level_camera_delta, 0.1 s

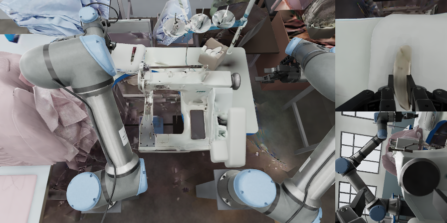R 428 772 509, -100 0 -2, 0 99 17, 87. L -343 920 772, 0 98 19, 100 1 -3, 19. Camera 997, 0 92 39, 100 0 0

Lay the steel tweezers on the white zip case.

R500500500500500500501 L500520500500500500481
